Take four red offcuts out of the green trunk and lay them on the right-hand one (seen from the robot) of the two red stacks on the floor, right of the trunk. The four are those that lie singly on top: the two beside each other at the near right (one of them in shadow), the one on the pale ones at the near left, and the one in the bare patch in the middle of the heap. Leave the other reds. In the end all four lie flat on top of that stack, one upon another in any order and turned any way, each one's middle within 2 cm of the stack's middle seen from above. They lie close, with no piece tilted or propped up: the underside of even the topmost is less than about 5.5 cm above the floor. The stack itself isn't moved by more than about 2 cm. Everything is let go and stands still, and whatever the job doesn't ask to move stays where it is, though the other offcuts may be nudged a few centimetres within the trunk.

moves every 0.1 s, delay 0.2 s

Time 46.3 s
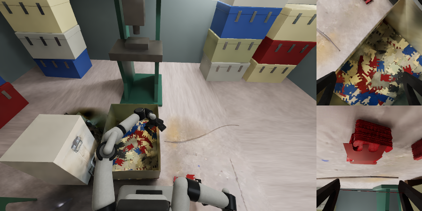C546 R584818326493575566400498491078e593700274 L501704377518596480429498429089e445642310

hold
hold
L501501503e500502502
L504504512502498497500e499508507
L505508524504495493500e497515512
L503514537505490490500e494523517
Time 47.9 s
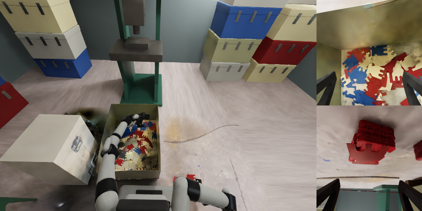C546 R584818327493575566400498491078e593700274 L471750427555579527512525404089e435686325

L434624459486473503500e496552490
L446609450486477504500e497544488
L459590448487482505500e499536489
L472566456490488504500e500526491
L485538473494493503500e501515495
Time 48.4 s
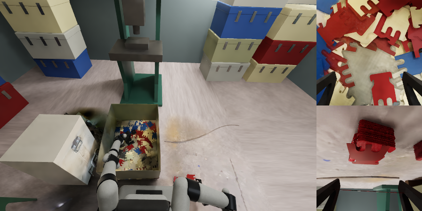C546 R584818327493575566400498491078e593700274 L438807409538587531554506416089e432709322

L495514490498497502500e502505498
hold
L502497504
L501498503
L501499502
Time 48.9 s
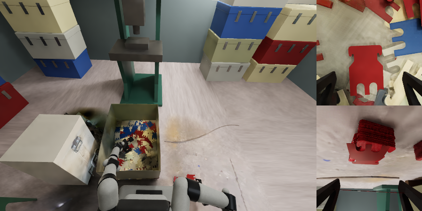C546 R584818327493575566400498491078e593700274 L433817402534590529559503420089e431715320

hold
hold
hold
hold
hold
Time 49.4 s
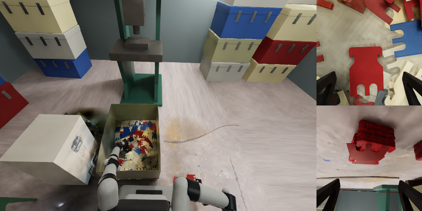C546 R584818327493575566400498491078e593700274 L434817402534590529560503420089e432715320

R499502500 L498502500500500501481
R500503500 L496504499500500501481
R500504499 L495506497500499501490
R499504499 L494510492
R497504498 L494510492
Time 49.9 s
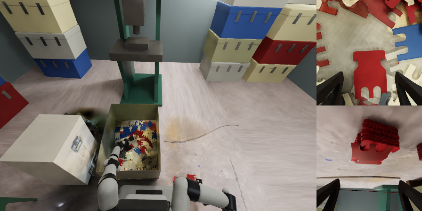C546 R586818327494574566400500491078e593700274 L434816404533590530559505419069e431716319

R497505498 L493509493499499501500
R497505498 L493507495
R497504498 L493507495499499502500
R497504498 L493507495
R498503498 L495507494
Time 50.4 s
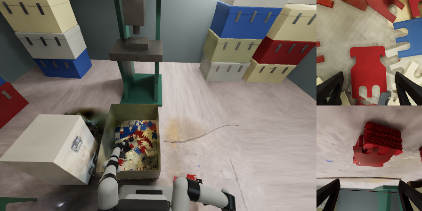C546 R586820327494575566400500492078e593702274 L433818403530590530559507420069e431718318

R497504499 L496507494
R497505499 L496506494499499500500
R496506498 L496506494e499499500
R496506497 L495505495500498500500
R496506498 L496505495
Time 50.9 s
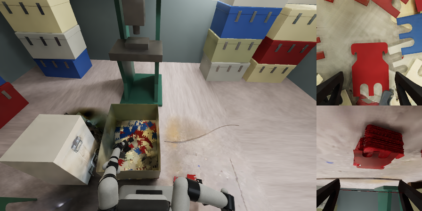C546 R586821327495575566400500492078e592703274 L431820402529591530560507420069e431720317

R496506498 L497501499
R495504498
R495503498
R496501498
R497501498
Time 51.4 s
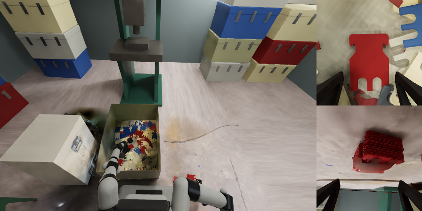C546 R586823327495575566400500492078e592705274 L430821401528591530561507421069e431719317

R497501498
R497501498
R498501498
R498501499
hold
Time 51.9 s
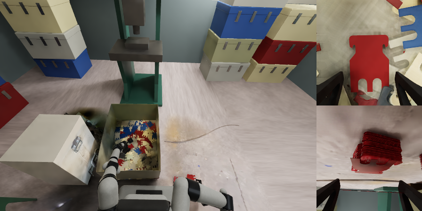C546 R586823327494575566400500492078e592705274 L430821401528591531561507421069e431719317

hold
hold
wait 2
R500503500 L499501499500500501494
R500506501 L498503499501499501494
R499507500 L497503499
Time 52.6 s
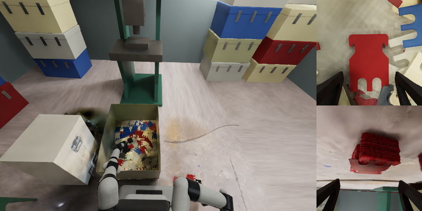C546 R585824327494575566400500492078e591706274 L430821401529591531561507421068e431720317

R498507500 L497503499
R498506500 L497504498500499502500
R499504500 L496505497
R499502500 L497502499
L498502498
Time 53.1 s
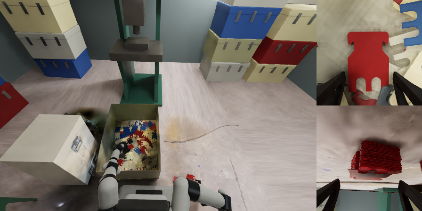C546 R585827327494575566400500492078e591708274 L429823400528591532562509422064e430721316

L498502498
L498501500
L498501500
R500500500499500500514 L498502498500500501481
R500500500500500500512 L498502498500500501481
R500500500500500500511 L499501498500500500490
L499501498500500500492
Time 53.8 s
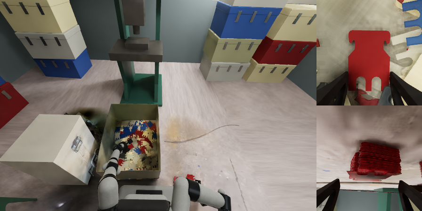C546 R585827327494575566400500492087e591709274 L429823401527591533562510422053e430721316

L499501498499500500492
L499501499500500500492
hold
R500495500 L500501501
R500489500 L499500502
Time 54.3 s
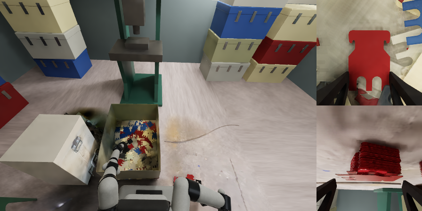C546 R585827327494575566400500492088e591708274 L429823400527591533562510422053e430721316

R499491501
R504491500 L502500502
R503490499 L502500503
R502491499 L502501502
R503495500 L503500502
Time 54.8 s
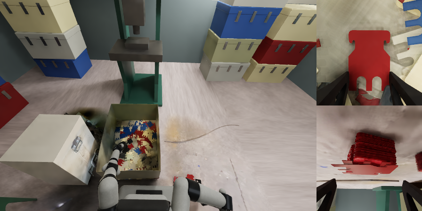C546 R583823327492574567400498490088e591706274 L428823401527591532561510422053e430723315

R502498499 L502500503
L502499504
R501500498 L504500503
L504499504
L505499503
